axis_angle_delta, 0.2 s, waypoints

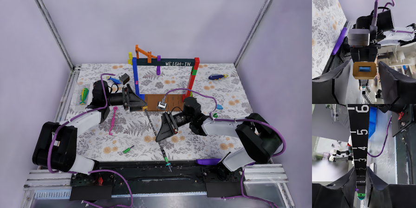R 110 8 200, -38 93 -6, 30 6 -95, 16. L 251 65 246, 12 -99 -4, -28 -7 96, 46. Camera -199 42 899, 57 -4 -82, -3 -100 2

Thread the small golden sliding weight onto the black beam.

right position: 0.0 0.0 0.0; gripper: 0.0
left position: 1.5 0.7 0.5; rotation: 0.05 0.05 -1.00 0.2; gripper: 4.7
